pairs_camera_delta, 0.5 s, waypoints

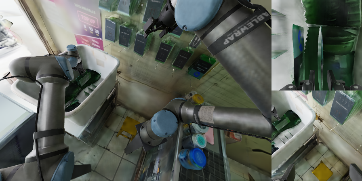R 85 -272 503, -36 13 92, 90 -21 38, 88. L -587 -178 1079, -18 59 79, -90 -42 10, 24. Camera 663, 19 -58 -80

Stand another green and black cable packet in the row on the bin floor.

L: position x=-3 y=+11 z=+15 rotation rx=+0.1 ry=+0.0 rz=+0.0
